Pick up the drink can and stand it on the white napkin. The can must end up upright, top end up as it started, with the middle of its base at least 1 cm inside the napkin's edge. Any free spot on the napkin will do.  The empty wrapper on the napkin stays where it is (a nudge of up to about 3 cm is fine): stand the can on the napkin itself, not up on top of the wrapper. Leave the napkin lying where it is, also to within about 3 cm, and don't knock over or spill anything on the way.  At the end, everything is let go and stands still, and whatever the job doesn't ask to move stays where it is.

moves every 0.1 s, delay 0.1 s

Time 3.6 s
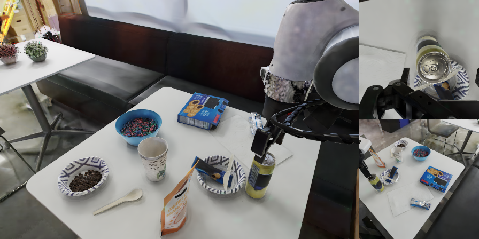C538 R553606349501600498428499430089e639477298

R501501507
R502501506
R502501504
R501501502
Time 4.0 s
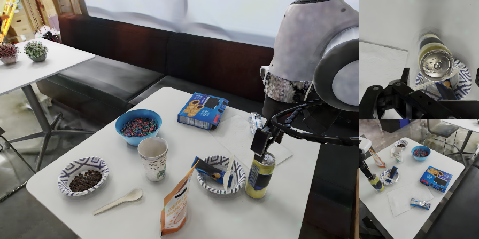C538 R553606351501600500429500430089e639477298

hold
hold
hold
R501507500
R502515500
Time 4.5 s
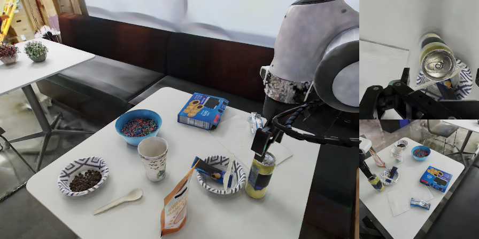C538 R554606351500600500429501429089e638477298

R502524500
R501529500
R500528500
R499525501
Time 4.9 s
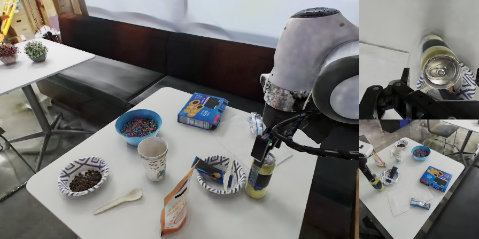C538 R554613351500600501430500429089e635477301

R499520501
R499516501
R499513501
R499511500
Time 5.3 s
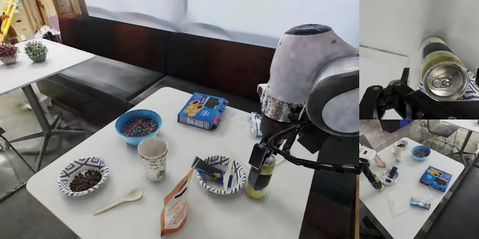C538 R554618351500600500430500429089e630477304

R500510500
R500508500
R500507500500502500460
R500506501500502500460
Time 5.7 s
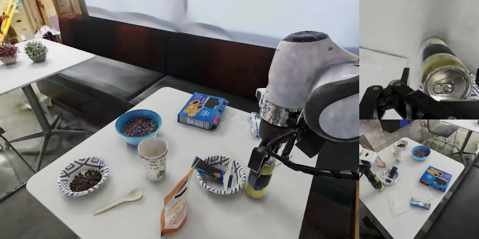C538 R554621351500600500430500428087e628477306

R500504501500502500460
R500503500500502500460
R500501500500501500460
R500501500500501500460
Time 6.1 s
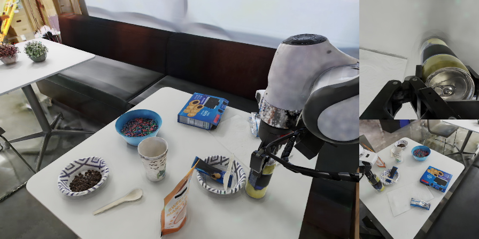C538 R554622351500600500430500429059e627477306

R500501500500501500460
R500486500500501500460
R500471500
R505450510
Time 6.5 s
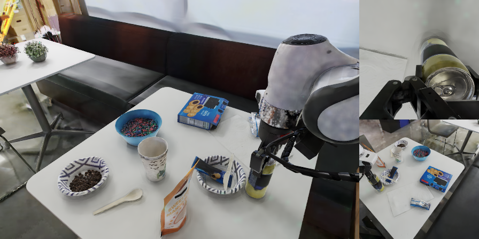C538 R554622351500600500430500429059e629477305

R509432520
R514437533
R518450541
R522467544
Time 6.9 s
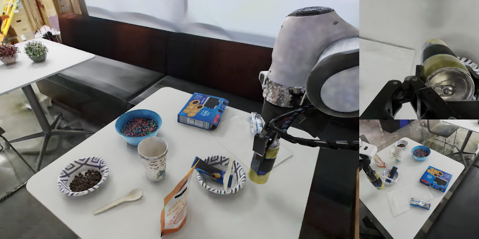C538 R556610357500600501429500429059e635477301

R518480533
R516487533
R515489535
R515490541
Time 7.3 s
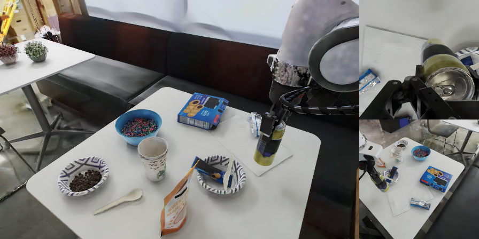C538 R562605368499600502429500430059e638477301

R512491536
R511500536
R511508536
R511514537
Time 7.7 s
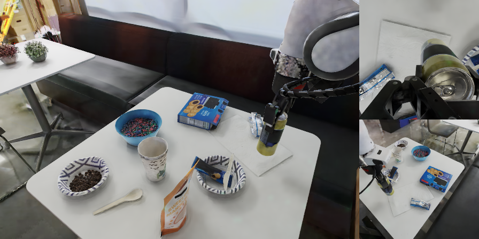C538 R567606378499600501429500430059e636477304

R507512533
R502516525
R498517517
R495517512
